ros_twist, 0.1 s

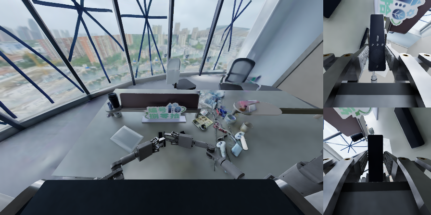R 430 -42 140, 32 93 -16, -43 -1 -90, 36. L 378 -12 164, 54 -81 -25, 42 0 91, 36. Base. Camera 58 -2 811, 73 0 -68, 0 -100 0

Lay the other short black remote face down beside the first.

right_twist: {linear: {x: -0.003, y: 0.002, z: -0.001}, angular: {x: 0.00, y: 0.00, z: 0.00}}
right_gripper: {position: 0.000}
left_twist: {linear: {x: -0.009, y: -0.004, z: 0.032}, angular: {x: -0.05, y: -0.04, z: 0.01}}
left_gripper: {position: 0.075}
cmd_vel: {linear: {x: 0.000, y: 0.000}, angular: {z: 0.00}}
